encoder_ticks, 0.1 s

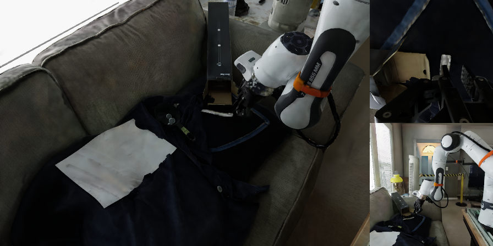R joints -21 43 -7 -127 -40 196 -26, 556 -201 147, 39 -9 -92, -59 74 -32, 24. Camera 213 398 818, 46 -48 -74, -72 -69 0
1806,2535,1969,599,1597,4281,1752,24

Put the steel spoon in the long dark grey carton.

1821,2538,1958,605,1603,4276,1761,24
